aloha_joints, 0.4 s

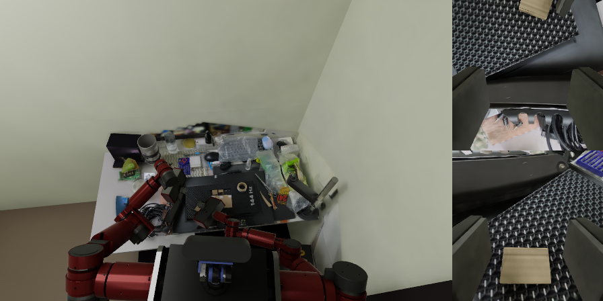R joints 135 -110 2 52 11 -30 -138, 406 131 92, 45 68 -57, 84 -55 0, 47. L joints -127 -96 131 -88 -33 111 52, 438 212 158, -6 -20 -98, -97 25 0, 51. Camera -96 -15 1380, 56 1 -83, 5 -100 2
[-2.210, -1.677, 2.290, -1.530, -0.571, 1.940, 0.908, 0.65, 2.356, -1.919, 0.027, 0.916, 0.193, -0.516, -2.401, 0.61]

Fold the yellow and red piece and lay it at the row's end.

[-2.210, -1.677, 2.290, -1.530, -0.571, 1.940, 0.908, 0.64, 2.343, -1.917, 0.019, 0.898, 0.182, -0.496, -2.395, 0.62]
